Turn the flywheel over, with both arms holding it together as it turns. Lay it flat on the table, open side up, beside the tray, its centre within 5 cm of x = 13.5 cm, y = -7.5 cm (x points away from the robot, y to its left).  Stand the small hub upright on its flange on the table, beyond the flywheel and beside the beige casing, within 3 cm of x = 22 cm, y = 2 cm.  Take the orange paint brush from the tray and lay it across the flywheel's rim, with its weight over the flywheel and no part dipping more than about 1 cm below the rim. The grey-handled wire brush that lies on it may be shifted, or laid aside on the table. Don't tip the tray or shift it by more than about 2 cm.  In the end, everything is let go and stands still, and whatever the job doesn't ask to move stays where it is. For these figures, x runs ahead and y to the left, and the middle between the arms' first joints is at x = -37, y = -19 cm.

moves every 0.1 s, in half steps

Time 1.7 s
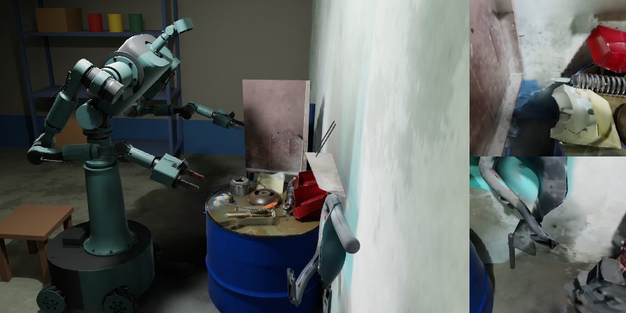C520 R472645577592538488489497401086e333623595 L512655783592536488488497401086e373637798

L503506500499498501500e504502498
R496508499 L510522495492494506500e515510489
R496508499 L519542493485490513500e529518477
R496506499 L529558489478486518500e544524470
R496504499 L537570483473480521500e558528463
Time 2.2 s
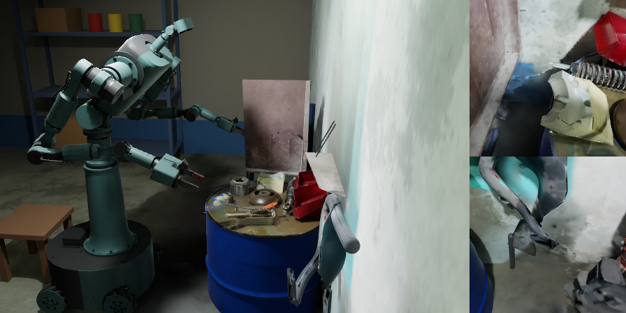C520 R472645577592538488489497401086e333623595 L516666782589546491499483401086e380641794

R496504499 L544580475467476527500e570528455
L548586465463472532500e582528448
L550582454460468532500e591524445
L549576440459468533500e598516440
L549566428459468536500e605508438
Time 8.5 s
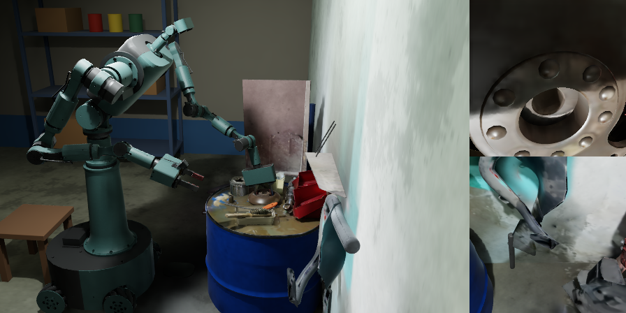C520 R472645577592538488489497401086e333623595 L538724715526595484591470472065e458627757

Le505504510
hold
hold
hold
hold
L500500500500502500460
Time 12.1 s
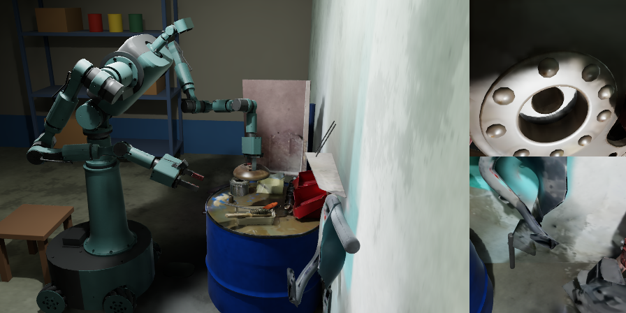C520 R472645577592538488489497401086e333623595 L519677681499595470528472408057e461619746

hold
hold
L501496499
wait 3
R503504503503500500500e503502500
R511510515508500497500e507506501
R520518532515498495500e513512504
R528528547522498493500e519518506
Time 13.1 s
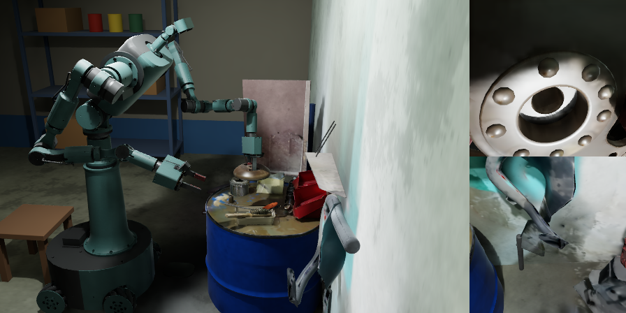C520 R474648581593537492489506401086e335624595 L520677681500595470528472408057e461619746

R536536562532498491500e524522509
R542540576538494491500e532526510
R544544586543494491500e536530511
R546544595549494491500e540530512
R543546607551490492500e544530511
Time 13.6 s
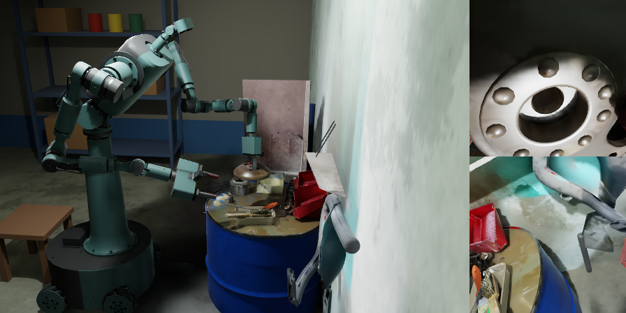C520 R486660604595528511496547412086e344631598 L520677681500595470528472408057e461619746

R542540611552488493500e549530512
R538540616555486499500e550530513
R533536616557486500500e553528513
R527530616558486501500e552526517
R522524609554484503500e553522516
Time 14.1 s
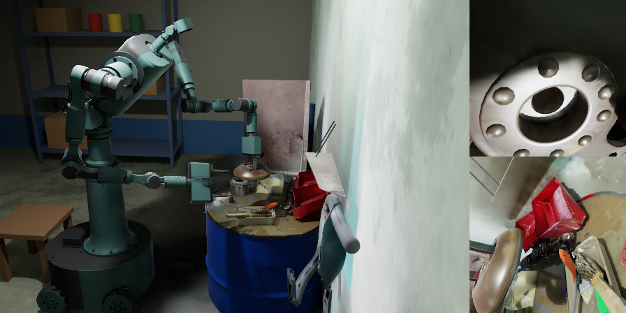C520 R495670635592515535506586449086e357639601 L520677681500595470528472408057e461619746

R516524604550482505500e553520513
R510522596547482508500e549518512
R507516585541484508500e544514511
R504512573536484508500e540510509
R502508561532486510500e534508507
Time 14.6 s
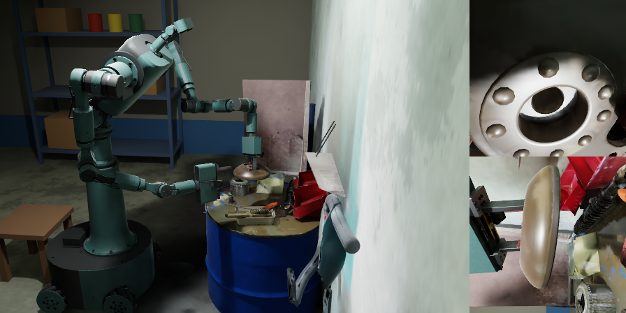C520 R497674659585503553503599488086e369643604 L520677681500595470528472408057e461619746

R499506545524490506500e527506506
R499504531517492505500e520504505
R499502518510494504500e511502502
R500500508e504500501
hold
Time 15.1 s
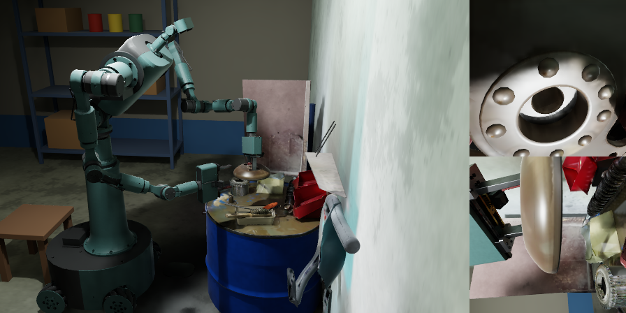C520 R497675665582500558501600500086e375644606 L520677681500595470528472408057e461619746

hold
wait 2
R523504513e522502514
R573506545e572506543
R604500573e605502560
R583490567e586496548
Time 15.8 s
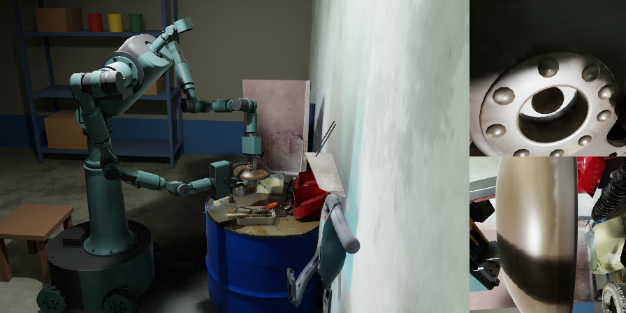C520 R512675676581499558501600500086e387645613 L520677681500595470528472408057e461619746

R537490531e538496521
R507496507
hold
hold
hold
R500500500500500500460
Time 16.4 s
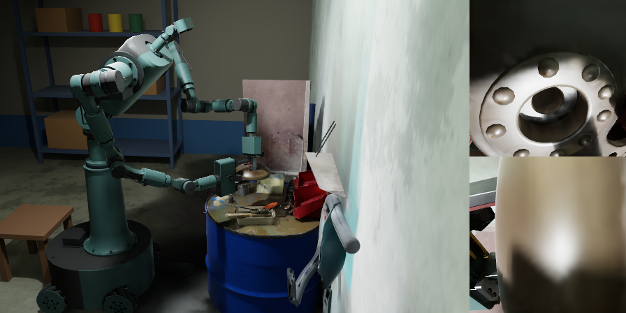C520 R515674678582499558502600500079e392644615 L520677681500595470528472408057e461619746

R499500499500500500460
R500500500500500500460
R500500500500500500460
R500500500500500500460
R500500500500500500466
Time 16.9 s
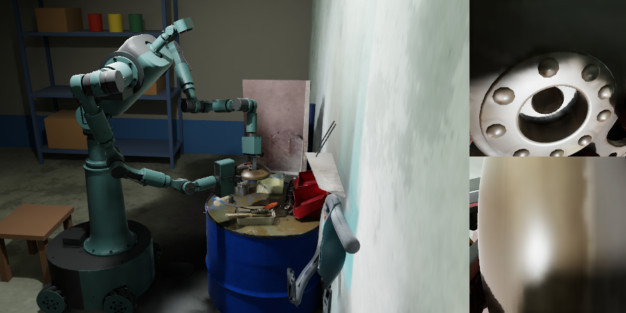C520 R514675678582500558501600500034e392644616 L520676681499595470528471408057e461619746

R500500500500500500466
R500500500500500500466
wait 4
R497494500496502496490 L497494500494502495490
R496490499490502493490 L494488500488504492490
R492482500482504490490 L490484502482504490490
R490476502477506484490 L489476501478504486490
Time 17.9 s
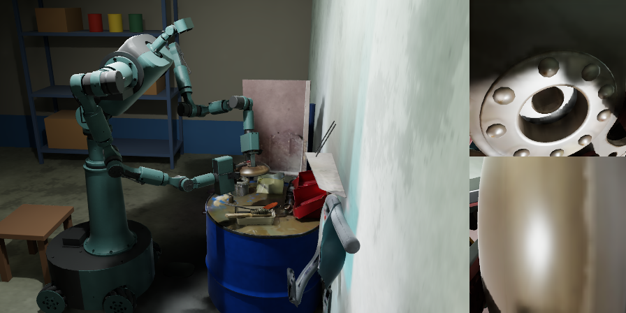C520 R513671678583499556508599489034e388643617 L519673681506591460523460412057e455626749

R489472501474506481490 L485474502475506483490e437548513
R486470501472506480490 L483470504472506480490e431548516
R486466501471506479490 L482470502469506480490
R486468501469504480490 L482470502468506482490
R486468501468504482490 L482468502471504482490
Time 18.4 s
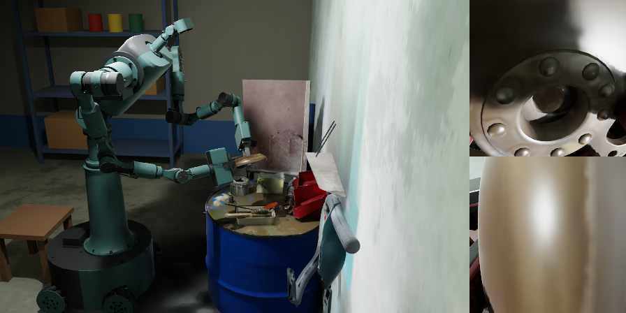C520 R509662679585498552526589462034e380641623 L515663681519574436509433426056e439637755

R486466501468506482490 L482468502471504482490
R486464501469504480490 L482466502468504482490
R484464499469504480490 L482466502468504482490
R484464499468504482490 L482466502469504480490
R486464501468502482490 L482464505469502483490
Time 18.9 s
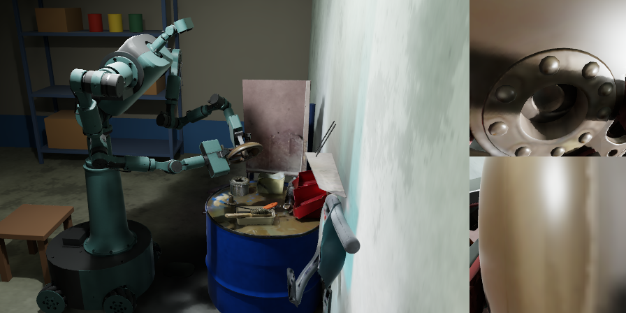C520 R505653680587497550538568437034e373638627 L511653682528548417492414449056e425644764

R484464499468502482490 L482462505468502482490
R484462499468502482490 L483462504469502480490
R486462501469500480490 L482464505469500480490
R487462499469500480490 L483462506469498480490
R487462499469500480490 L483462506468498482490
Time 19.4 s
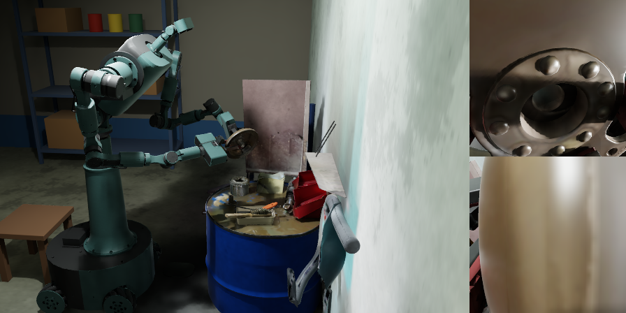C520 R501642680586496551548538421034e368637625 L506642683534515407474406476056e414647773

R486460501469498480490 L482462505468498482490
R486460501469498480490 L482462508469496480490
R486460501469496480490 L482462508469496480490
R486460501471496479490 L482462508469496480490
R486462501469494477490 L483460509471494479490
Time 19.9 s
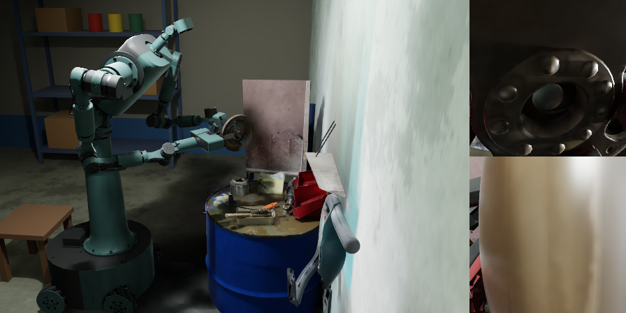C520 R496631681583494555556504417034e369640614 L502631684536480409455411502056e408647777

R487460502469494477490e534526418 L483460509471494479490
R486462501470494476490 L483460509471494479490
R486462501473492476490 L482458511471492479490
R487460502472492474490e581514390 L481458509472492477490
R487462502473492476490e590506392 L481460509473492476490
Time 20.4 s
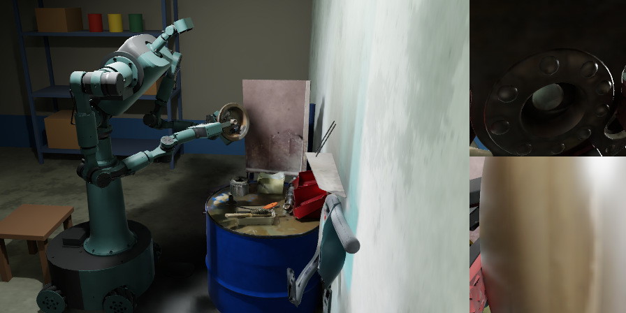C520 R492621683577492563559470425034e383645591 L497620686535449421436426520056e404644765

R487462502473490473490 L482460511473490476490
R487462502475490472490 L482460511475490474490
R487462502475490472490 L482460511476490473490
R489462503477490471490 L481460509476490473490
R489462503479490470490e548484459 L481462512477490471490
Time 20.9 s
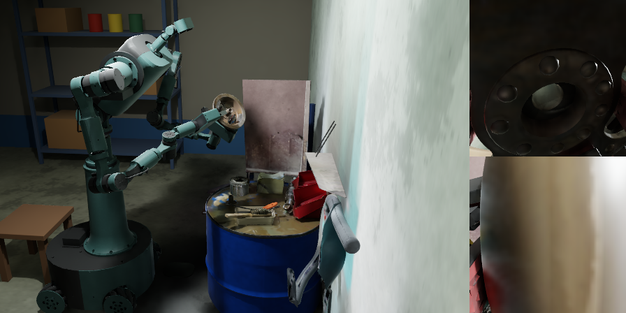C520 R488611684567488573554440441034e401642573 L493610689526426438417450526056e409641755

R486462504479490470490 L481462512480490471490
R486462504480490468490 L481464512480490471490
R486462504481490467490e540482471 L481464512480490471490
R486464506483490468490 L481464512482490470490
R486464506484488467490 L479466511483490468490
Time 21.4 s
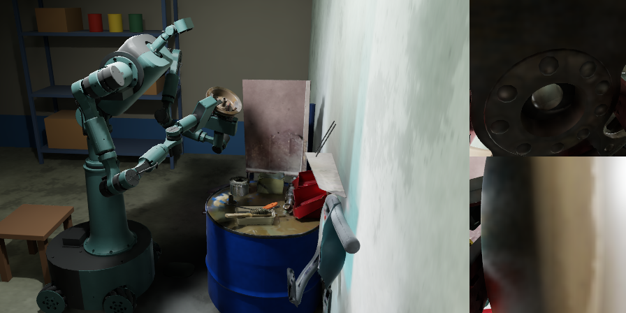C520 R484602686555484582539418458034e412637565 L487600691507411454404481522056e419638750

R486464504484488467490 L479466511484488467490
R486464504487490467490 L481466509486490468490
R485464505488490465490 L478468510487490467490
R485470505490490469490 L481472509490492469490
R486472504493492472490 L482474508491492471490
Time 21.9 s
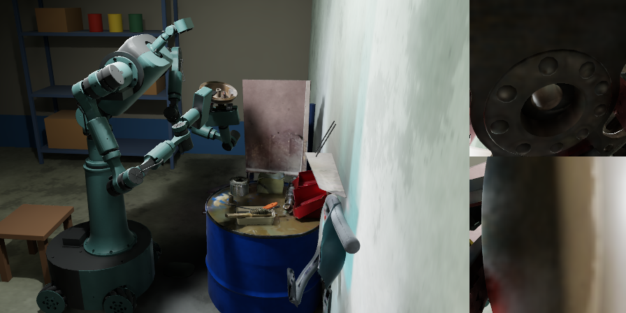C520 R480593688540480590515405472034e416636565 L482591693483408465402513513056e431635747

R490478502496494478490e479522535 L487480505493494478490
R493484502498496485490e478522536 L490486505495496485490
R496492502498498493490 L496494504498500493490
R500494500
R501496499
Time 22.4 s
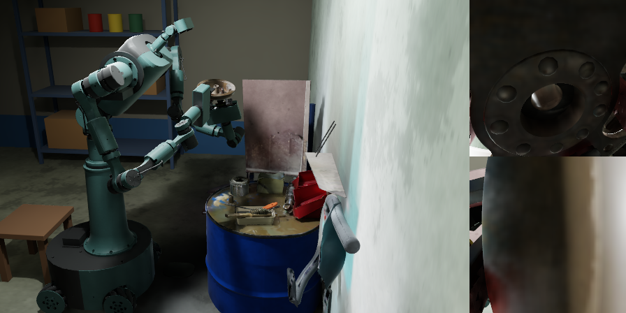C520 R478591688535478591506403475034e413638569 L480589694475409466403523510056e435633747

Re495504506
hold
hold
L499500501500500500514
L499500501500500500508
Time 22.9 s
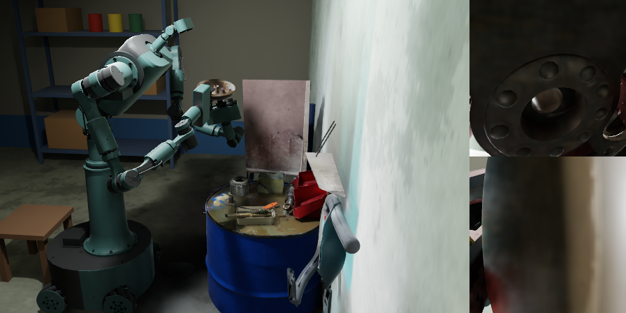C520 R478591688535478591506403475034e413639570 L480589694475409467403523510063e435633747

hold
hold
hold
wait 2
L503510503
L505520507
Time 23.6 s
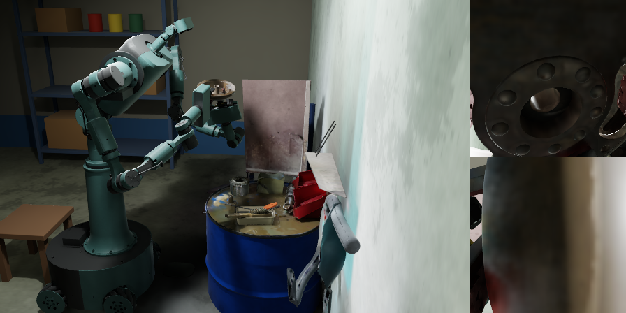C520 R479591688535478591506404475034e413639570 L481590695475409467403523510065e436633748

Re483512522 L506522508
Re477516528 L506522508
L506520508
L506520508
Re476514532 L506522508
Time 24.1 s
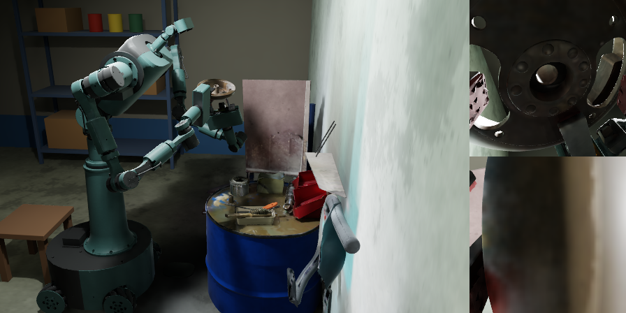C520 R478591688535478591506403474034e410640573 L482596697475409467403523510065e440633750

Re471518541 L506522508
L506520508
L506520508
R501506499499502499490 L506514514507502498500
R500512500e466514537 L505508521513504498500
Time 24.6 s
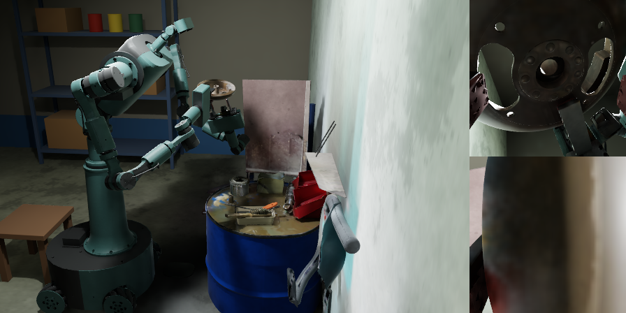C520 R478592688535478591505403475034e407642577 L484601700474410464404524512065e445633754

R500514500497502500490e465514539 L504508522514504496500
R500512500499504501490 L504508522515504495500
R500512500499504501490 L507508522518504495500
R500514500497504500490 L505508521520502496500
R500516500 L505508521520502496500
